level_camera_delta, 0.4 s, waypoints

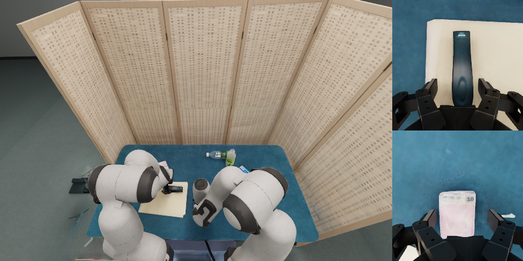R 15 1113 371, 1 100 1, 40 0 -92, 76. L -201 1099 497, 26 97 0, 1 0 -100, 62. Camera 1144, -1 73 69, 100 2 0

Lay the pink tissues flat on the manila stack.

R494510505499500501430 L500500500500500500500
